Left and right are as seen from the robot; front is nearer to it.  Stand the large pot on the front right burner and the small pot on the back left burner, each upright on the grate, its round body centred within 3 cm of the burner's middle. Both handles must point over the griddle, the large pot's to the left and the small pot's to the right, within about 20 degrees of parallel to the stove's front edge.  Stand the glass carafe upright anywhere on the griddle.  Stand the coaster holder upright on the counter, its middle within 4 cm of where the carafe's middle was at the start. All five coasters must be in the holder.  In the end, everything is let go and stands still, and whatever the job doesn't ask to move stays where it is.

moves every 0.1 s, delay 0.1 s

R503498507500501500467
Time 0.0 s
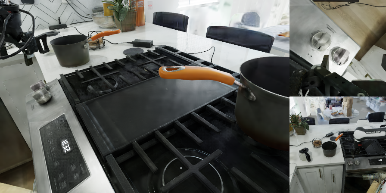C534 R395556383482598498405483526084e349459284

R505495515500501500467
R510491528502505499469
R513487539503509498478
R515486546503513498487
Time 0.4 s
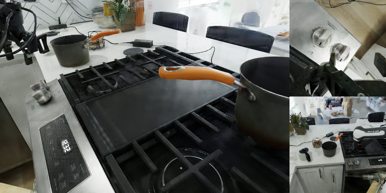C534 R397555386483599500405484528060e349459286

R516485549503515498495
R516485550504517498500
R517485550504517498500
R517485549504517497500
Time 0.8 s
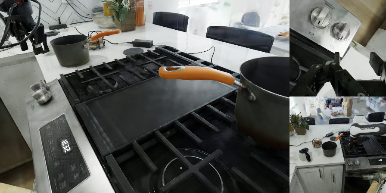C534 R402551399487599506410485540051e351457293

R518484549503517497500
R518484549503517497500
R518485549503517497500
R519488550504517497500
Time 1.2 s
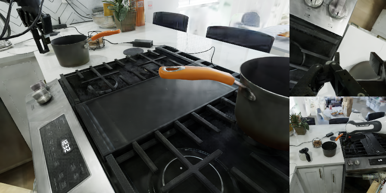C534 R407546411492599512417487554051e353457301

R520490550504517497500
R520494550503517497500
R521497550503517497500
R516500537501513498500
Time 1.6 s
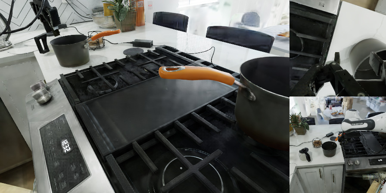C534 R412543425498599517426488566051e355457309

R515503534501512497500
R515504531501511497500
R515504529501510496500
R513503522500508497500
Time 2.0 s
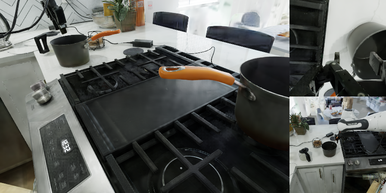C534 R415544434502598519434487574051e357458317

R511505518499506497500
R510507515499504497500
R509507513500503497500
R508508512500503498500
